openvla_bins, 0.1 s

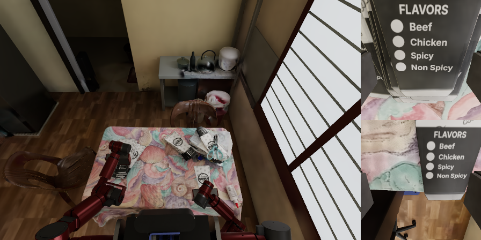R 143 512 1148, -1 63 78, 100 -3 4, 73. L -419 334 1278, -4 66 75, 100 -2 8, 73. Camera 1258, 2 -64 -76

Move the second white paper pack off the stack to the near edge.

126 127 127 128 128 128 235 128 128 128 128 128 128 234
